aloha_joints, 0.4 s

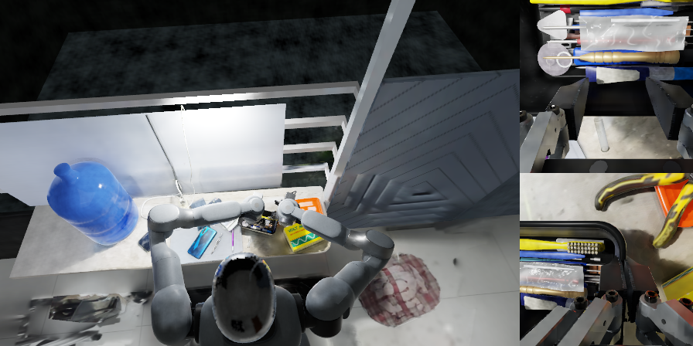R joints -7 42 -44 104 139 -13 70, 481 -151 52, 27 9 -96, -33 -93 -18, 4. L joints -21 -77 75 -88 -151 31 -65, 456 -41 54, 12 -4 -99, -34 -94 0, 51. Camera -99 -33 1412, 54 -3 -84, -8 -100 -1
[-0.371, -1.337, 1.312, -1.530, -2.634, 0.539, -1.142, 0.51, -0.120, 0.735, -0.763, 1.818, 2.423, -0.221, 1.228, 0.04]

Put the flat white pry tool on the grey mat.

[-0.364, -1.341, 1.316, -1.522, -2.624, 0.537, -1.133, 0.52, -0.120, 0.735, -0.763, 1.818, 2.423, -0.221, 1.228, 0.00]
